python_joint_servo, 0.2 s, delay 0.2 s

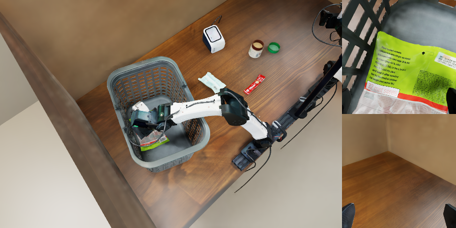R joints -41 27 19 -2 -1 0, 209 -432 243, 74 -65 -18, -66 -75 0, 95. L joints 48 127 103 -41 22 40, 396 601 99, 55 4 -83, 6 -100 -1, 93. Camera -71 844 1190, 35 -30 -89, -65 -76 0
right.servo_j([-0.724, 0.467, 0.327, -0.033, -0.014, 0.005])
right.gripper.move(0.095)
left.servo_j([0.840, 2.217, 1.793, -0.717, 0.390, 0.692])
left.gripper.move(0.093)

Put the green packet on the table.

left.servo_j([0.832, 2.238, 1.793, -0.711, 0.365, 0.670])
left.gripper.move(0.094)
